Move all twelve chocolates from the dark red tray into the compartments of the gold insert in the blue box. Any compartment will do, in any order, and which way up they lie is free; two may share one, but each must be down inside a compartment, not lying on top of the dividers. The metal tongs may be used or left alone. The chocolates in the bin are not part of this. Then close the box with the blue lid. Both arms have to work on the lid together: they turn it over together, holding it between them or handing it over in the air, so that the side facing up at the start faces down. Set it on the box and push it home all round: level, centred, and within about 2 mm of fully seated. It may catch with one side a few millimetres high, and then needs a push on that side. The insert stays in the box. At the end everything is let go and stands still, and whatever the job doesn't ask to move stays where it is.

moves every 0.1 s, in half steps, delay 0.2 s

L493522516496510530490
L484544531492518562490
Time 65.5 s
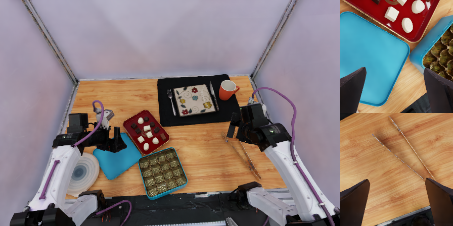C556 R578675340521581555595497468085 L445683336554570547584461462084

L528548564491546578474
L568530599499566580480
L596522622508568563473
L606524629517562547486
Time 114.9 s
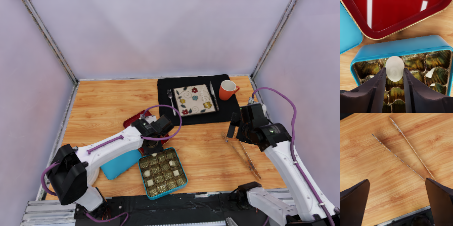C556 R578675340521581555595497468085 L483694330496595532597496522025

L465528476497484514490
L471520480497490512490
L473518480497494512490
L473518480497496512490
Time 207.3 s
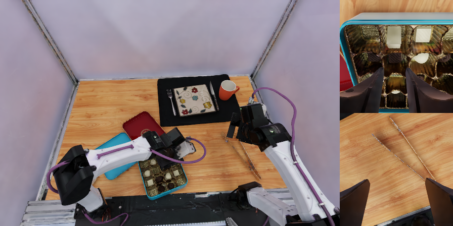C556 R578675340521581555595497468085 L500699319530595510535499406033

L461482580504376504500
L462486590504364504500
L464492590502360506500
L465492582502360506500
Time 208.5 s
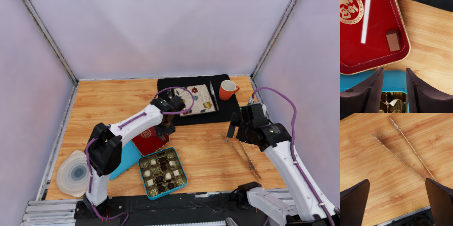C556 R578675340521581555595497468085 L494698356490595530593498536033

L474552500499480508500
L474536494499486508500
L478522499501490508500
L482512503504490506500
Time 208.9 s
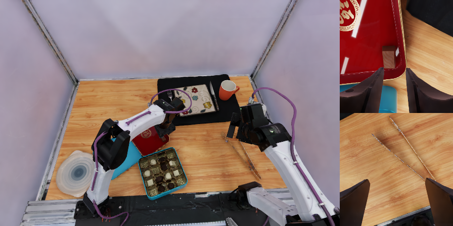C556 R578675340521581555595497468085 L493706358486595527587499550033

L482508503504492506500
L480508501504492506500
L480508501501494508500
L482506501502494506500
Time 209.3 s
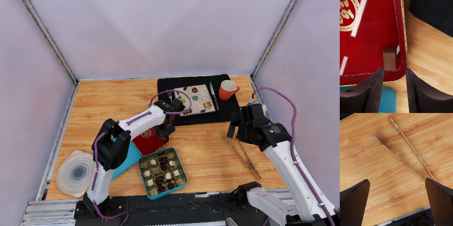C556 R578675340521581555595497468085 L493707358485595527586499551033

L488500503502496504500
L492500501
L494500500
L498500496
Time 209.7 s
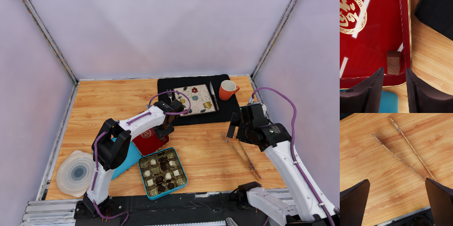C556 R578675340521581555595497468085 L491708358482594528585500553033

L498500496
L498500496
L498500496
L498500496
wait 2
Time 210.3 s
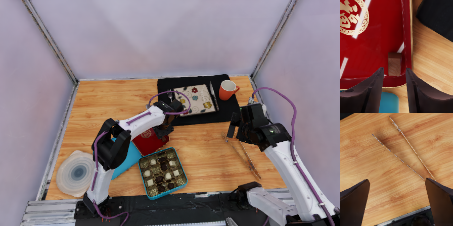C556 R578675340521581555595497468085 L490708358482594528584501553033

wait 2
L504504500
L508510503502502496500
L506518500
L506524500
L508520503502502498500
L512514507
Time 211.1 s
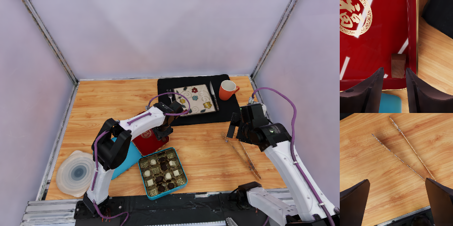C556 R578675340521581555595497468085 L489711357480594526584503553033

L512508507
L510508507
L510506507
L510504507
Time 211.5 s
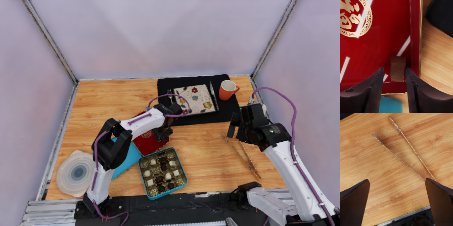C556 R578675340521581555595497468085 L489712357481594527584502553033

L510504507
L508504507
L506504504
L504504502
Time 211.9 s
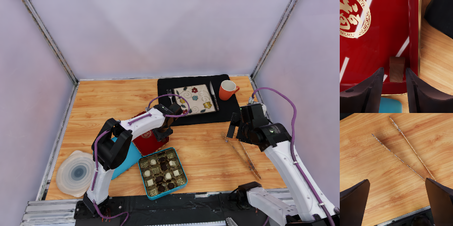C556 R578675340521581555595497468085 L489712357481594527584501553033

hold
hold
hold
hold
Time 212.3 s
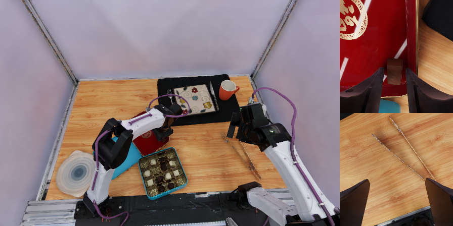C556 R578675340521581555595497468085 L490713358481594528584501553033

L500498500500500500477
L500498500500500500477
L500498500500500500483
L500498500500500500489
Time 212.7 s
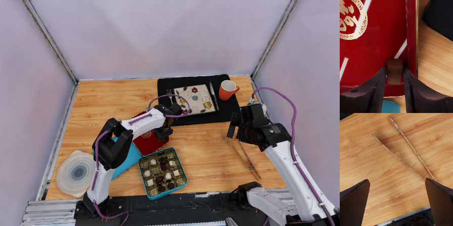C556 R578675340521581555595497468085 L490713358481594528584501553023

L500498500500500500489
L500498500500500500489
L500468500
L500438500
L501394480502502498490
L501358460504506494490
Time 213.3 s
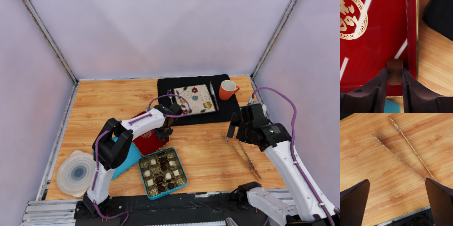C556 R578675340521581555595497468085 L490713357481594527584502553021

L489380399504512496490
L480402346504520496490
L472444316502522498490
L468478316498520502490
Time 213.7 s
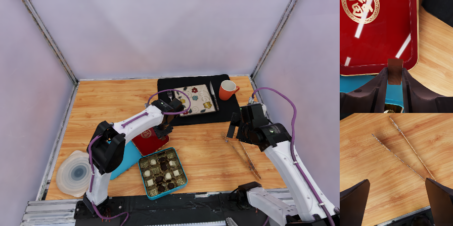C556 R578675340521581555595497468085 L489699352483594529586500550021

L481494358500516498490
L493500393504514494490
L491510427504508496490
L485520451502504498490
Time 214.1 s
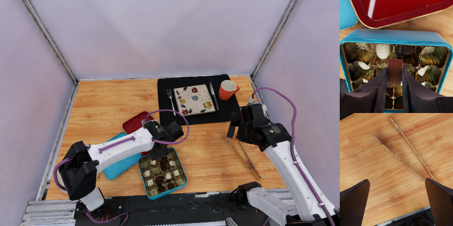C556 R578675340521581555595497468085 L486695324487595530593502537021

L488514475
L493508490
L500496496504496496490
L502494498504496496490
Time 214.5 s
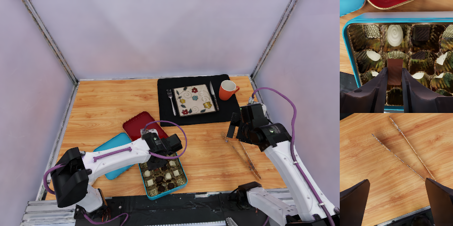C556 R578675340521581555595497468085 L484698316487595529594503533021

L500494496
L500494496
L498494496
L498496498
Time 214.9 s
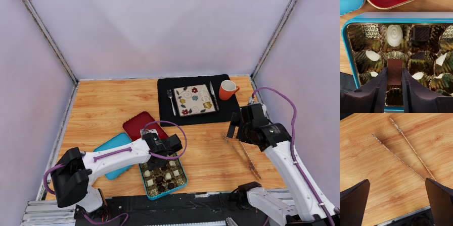C556 R578675340521581555595497468085 L484698316487595530594502534021

hold
hold
hold
hold
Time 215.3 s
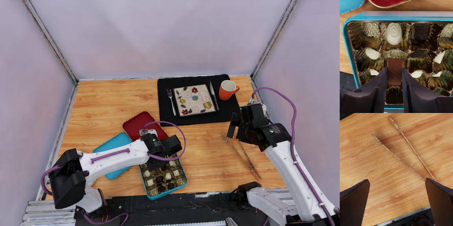C556 R578675340521581555595497468085 L484697316488594531594501535021

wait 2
L508514503502502498490
L518526507502502494490
L512534505502502496490
L506536502500502500490
L500530500
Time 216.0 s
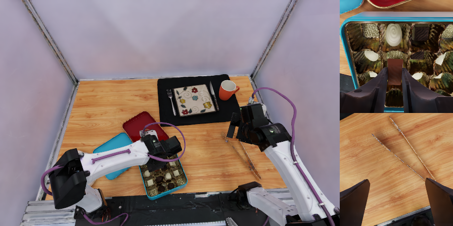C556 R578675340521581555595497468085 L484699316488594532594500535021

L498524498
L500518500
L502512500
L504510500498502504514
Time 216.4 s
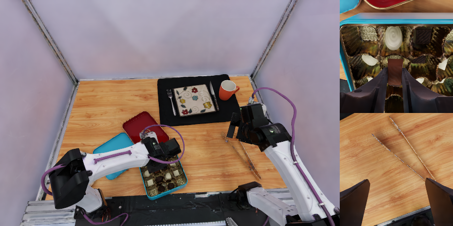C556 R578675340521581555595497468085 L484702316489594532594499535021

L502508500498502504506
L502508500
L502506502
hold
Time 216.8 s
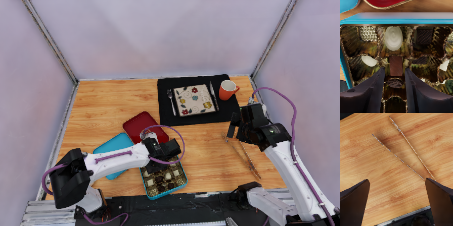C556 R578675340521581555595497468085 L484703316488594532594500535029

L504498502
L504496502
L504480502
L504466502
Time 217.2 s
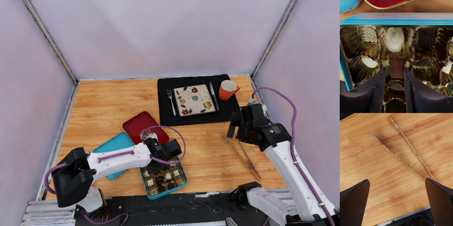C556 R578675340521581555595497468085 L484704316487594531594501535026

L508446503500506498500
L508432501498510498500
L481444513494540498500
L454462525488566497500
L409478542484590499500
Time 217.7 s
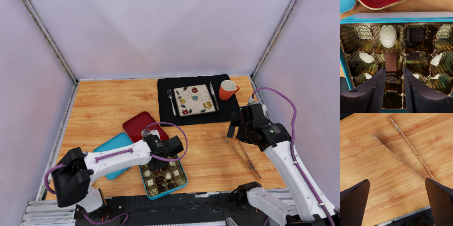C556 R578675340521581555595497468085 L486698317490594532595500531026

L374490558482604499500
L360498561482612501500
L362498563484616499500
L366500563484618499500
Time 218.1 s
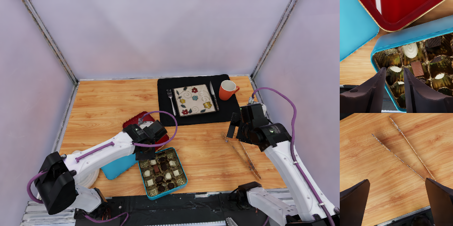C556 R578675340521581555595497468085 L472694326498596527600502500026

L366500563484616497500
L370498588492612497500
L376494614502606496500
L390514627508588495500
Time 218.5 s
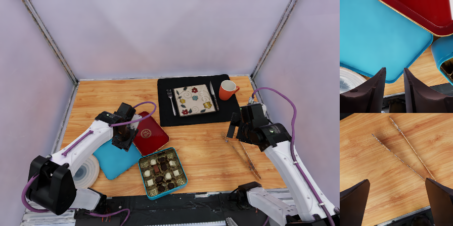C556 R578675340521581555595497468085 L448695337504599517591503458026

L396536622512570495500
L438562562502550494500
L475574514493534491500
L504548494495522490500
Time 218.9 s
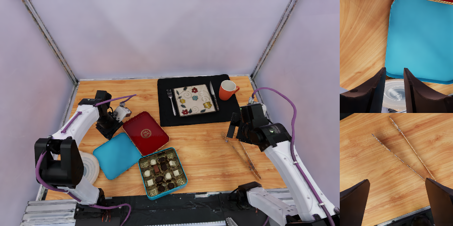C556 R578675340521581555595497468085 L427699353507599511571503430026

L517530489497514488500
L516516495499508488500
L516510497501504488500
L516510495501502488500
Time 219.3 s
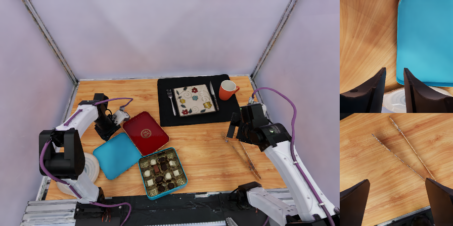C556 R578675340521581555595497468085 L424705354508599507563501423026

L516510493499502488500
L514508493499500490500
L510502497501500492500
L504500498
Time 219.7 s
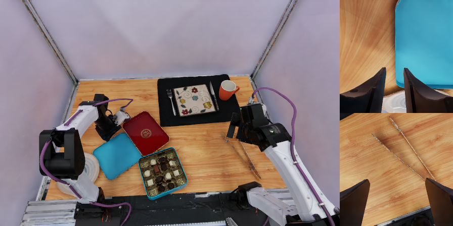C556 R578675340521581555595497468085 L425706354510599507562499422026

hold
hold
hold
L498496500
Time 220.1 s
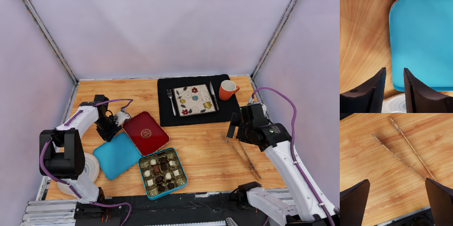C556 R578675340521581555595497468085 L427707353514599507562497422026

hold
hold
hold
L498496502
L498496502
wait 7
L491514509504500502500
L483528521510498501500
L483542511506498500500
L488548497498498500500
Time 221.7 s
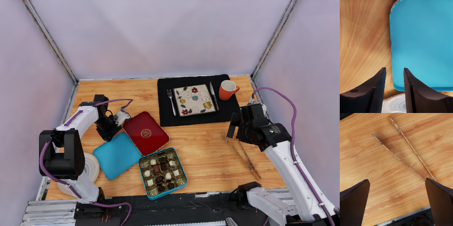C556 R578675340521581555595497468085 L426707354514599509562499421026

L497542492
L501536492492502499500
L501530492492502499500
L500526494492502499500
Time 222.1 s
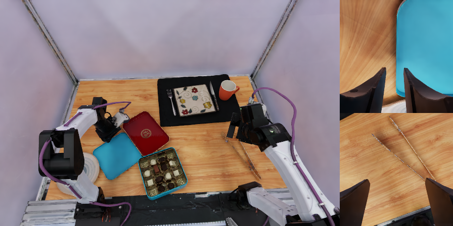C556 R578675340521581555595497468085 L425711354513599511563500422026

L500524494494500500500
L500524494494500500500
L500524494494500500500
L501520492494500500500
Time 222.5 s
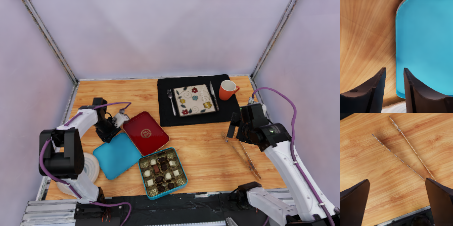C556 R578675340521581555595497468085 L425711354513599511563500422026

L500514494
L500504498
hold
hold
